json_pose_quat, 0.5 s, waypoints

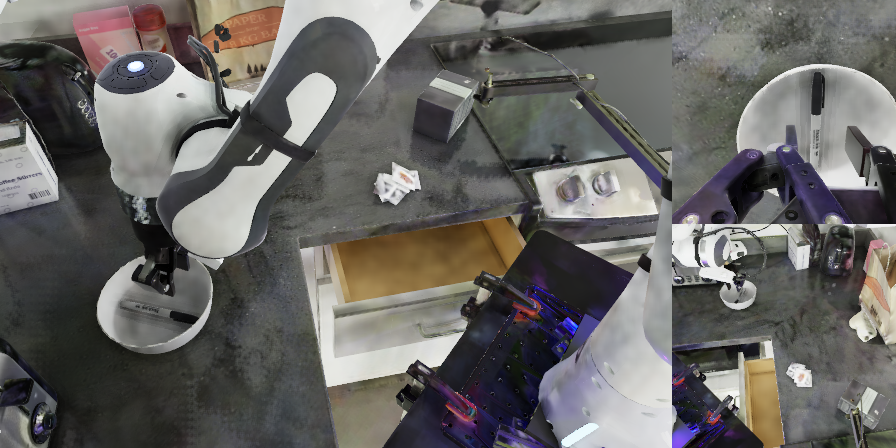R 553 224 121, 12 5 -99, -38 93 0, 42. Camera 115 420 715, 40 -52 -75, -80 -61 0
{"arm": {"position": [0.553, 0.224, 0.121], "rotation": [0.066, -0.191, 0.979, 0.013], "gripper": 0.042}}

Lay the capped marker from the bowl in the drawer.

{"arm": {"position": [0.582, 0.247, 0.125], "rotation": [0.042, -0.177, 0.983, 0.035]}}
